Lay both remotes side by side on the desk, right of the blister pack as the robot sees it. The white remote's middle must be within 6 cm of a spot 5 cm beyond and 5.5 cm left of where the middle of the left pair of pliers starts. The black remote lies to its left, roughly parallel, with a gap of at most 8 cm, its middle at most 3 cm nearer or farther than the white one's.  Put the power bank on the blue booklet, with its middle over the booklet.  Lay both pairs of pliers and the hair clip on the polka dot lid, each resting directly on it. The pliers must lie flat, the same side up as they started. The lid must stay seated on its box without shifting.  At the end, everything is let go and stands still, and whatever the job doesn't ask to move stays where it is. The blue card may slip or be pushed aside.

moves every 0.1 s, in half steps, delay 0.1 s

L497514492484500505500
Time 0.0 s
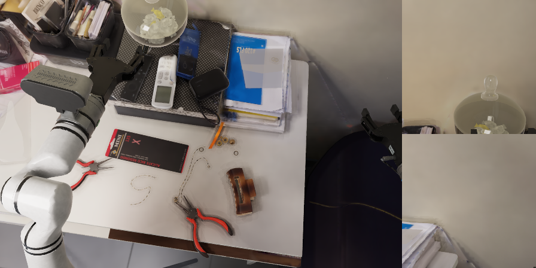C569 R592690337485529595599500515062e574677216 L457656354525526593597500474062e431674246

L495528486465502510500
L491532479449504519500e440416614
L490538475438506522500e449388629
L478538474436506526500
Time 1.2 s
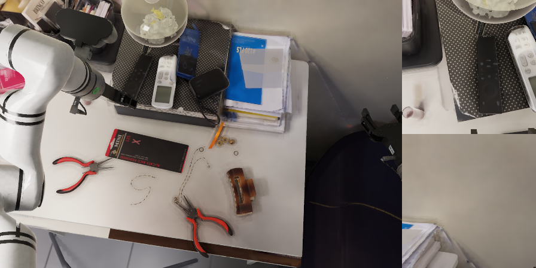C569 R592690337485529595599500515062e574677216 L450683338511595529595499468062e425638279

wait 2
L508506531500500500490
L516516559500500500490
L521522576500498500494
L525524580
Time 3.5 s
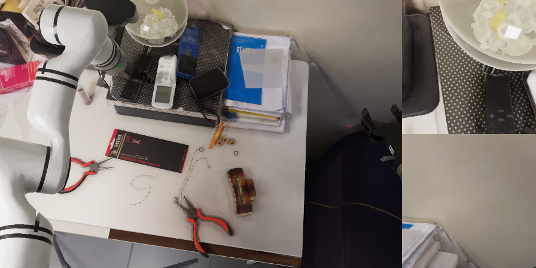C569 R592690337485529595599500515062e574677216 L456695358511595529595499469040e436629284

L500502498500500500460
L500502498498500500468
L500502498500500500468
L500502498500498500468
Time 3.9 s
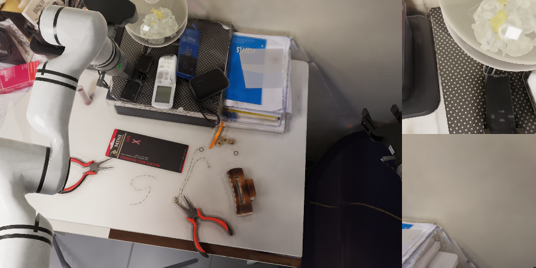C569 R592690337485529595599500515062e574677216 L456695358511595530595499469033e435630283

L495488482
L490472467
L490460473
L491458483
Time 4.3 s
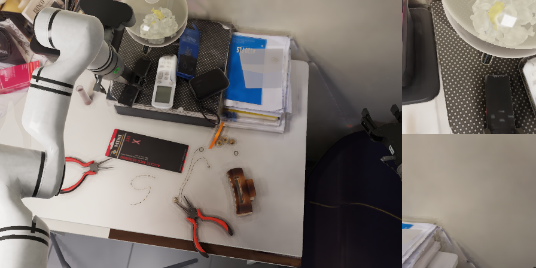C569 R592690337485529595599500515062e574677216 L455693353510595528595499469033e433632283

L494472494
L498486502
L500494504
L500494506
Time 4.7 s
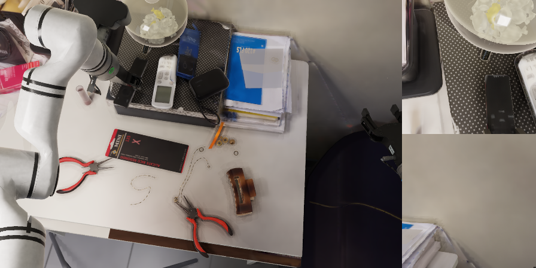C569 R592690337485529595599500515062e574677216 L454689351510595528595499469033e431632282

L500494504
L500494504
L502496504
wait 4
L469500490500488500490
L437502482502474500490
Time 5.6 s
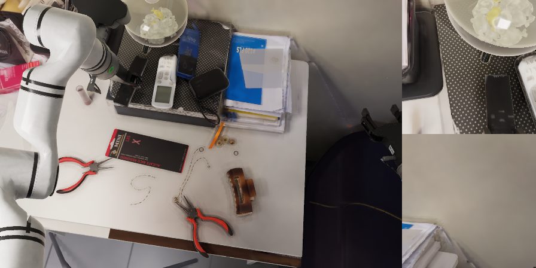C569 R592690337485529595599500515062e574677216 L453688351510595530596498472033e429633281

L396508469502458502490
L376512461502450502490
L367520457502448504490
L367526457502448502490
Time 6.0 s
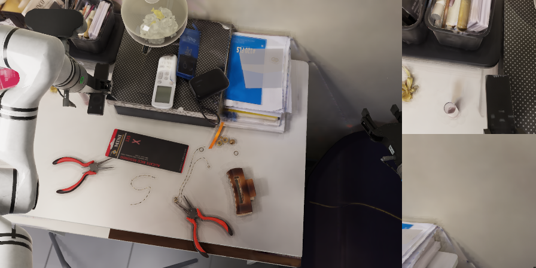C569 R592690337485529595599500515062e574677216 L430690345498594533600499507033e420641276

L373540457502448502490
L374552459502446504490
L404578465500458502490
L428600471500470500490
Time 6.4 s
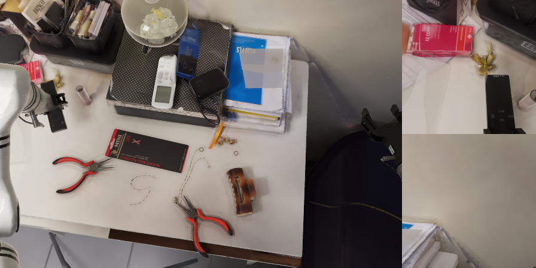C569 R592690337485529595599500515062e574677216 L408697338486594532592500539033e413648268

L461598479498486500490
L481588485
L498560494
L500542494e493510485
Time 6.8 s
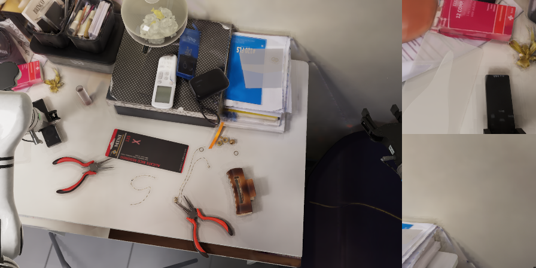C569 R592690337485529595599500515062e574677216 L400716335483594531588500547033e412656261

L502520498e491502491
L496506498
L496502498
hold
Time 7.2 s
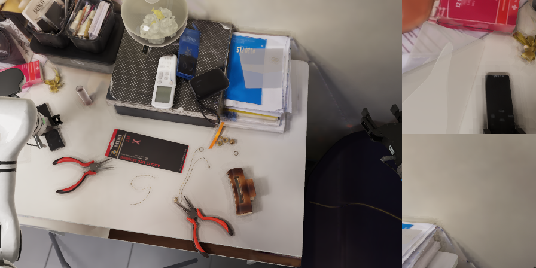C569 R592690337485529595599500515062e574677216 L400718335483594530588500547033e411657260

hold
L500500500500500500514
L500498500500500500514
L500498500500500500512
hold
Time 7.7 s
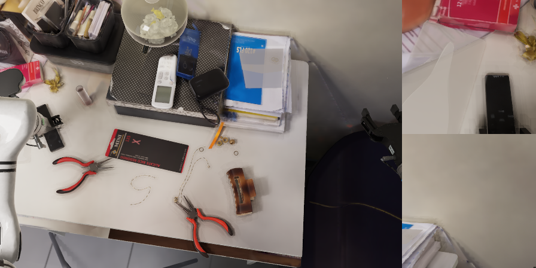C569 R592690337485529595599500515062e574677216 L400718335483594530588500547044e411657260

hold
hold
L509478489
L516458477498502498500
L525466464472522494500
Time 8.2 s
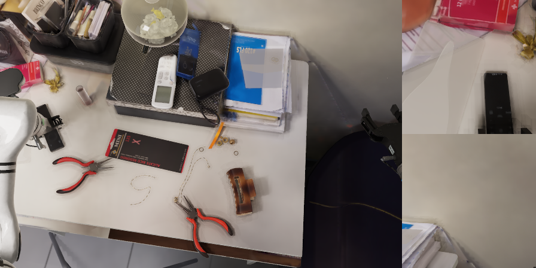C569 R592690337485529595599500515062e574677216 L402714333484594530588500547046e411654262

L529484452447540490500
L533484456449552490500
L533484458457558491500
L526490466476568494500
